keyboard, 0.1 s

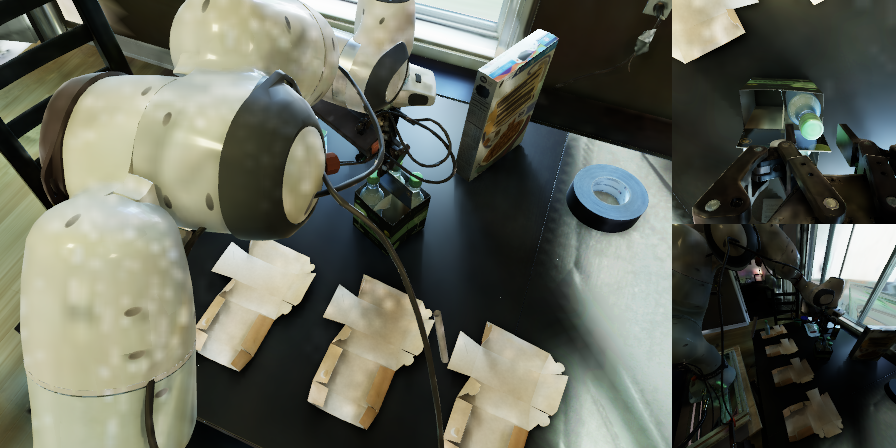R 69 755 675, 0 100 0, -68 0 73, 44. Camera 955, 0 81 58, 100 0 0

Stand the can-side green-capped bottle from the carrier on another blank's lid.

> f2 w1
